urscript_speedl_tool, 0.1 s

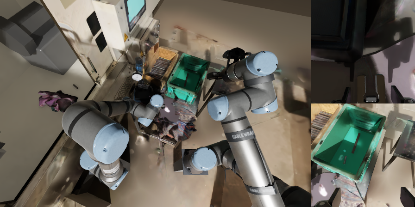R 332 585 454, 1 87 49, 100 0 -3, 87. L 1 985 466, -3 96 29, 100 1 9, 62. Camera 1017, 0 89 46, 100 0 0

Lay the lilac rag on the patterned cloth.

speedl(in_tool([0.000, 0.000, 0.000, 0.00, 0.00, 0.00]), a=5) # right
rq_move(0) # right
speedl(in_tool([-0.001, -0.131, -0.170, 0.12, 0.04, 0.75]), a=5) # left
rq_move(73) # left
